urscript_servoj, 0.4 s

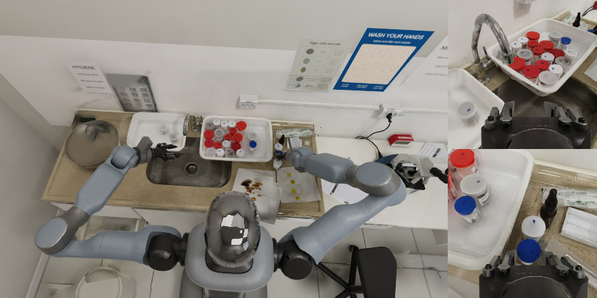R joints -106 -47 47 109 132 -13 15, 538 -252 50, 48 13 -87, 27 -96 0, 40. L joints 84 0 -50 -111 -67 31 33, 479 263 143, 49 -57 -66, -76 -65 1, 50. Camera -110 22 1268, 48 2 -88, 6 -100 1
servoj([-1.8421, -0.8237, 0.8274, 1.9042, 2.2966, -0.2346, 0.2684]) # right
rq_move(155) # right
servoj([1.4681, -0.0013, -0.8689, -1.9301, -1.1709, 0.5374, 0.5814]) # left
rq_move(132) # left

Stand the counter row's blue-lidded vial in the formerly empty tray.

servoj([-1.8236, -0.8227, 0.8283, 1.9057, 2.3030, -0.2506, 0.2664]) # right
rq_move(205) # right
servoj([1.7921, 0.5243, -0.9843, -1.8621, -1.4143, 0.1528, 0.6047]) # left
rq_move(131) # left
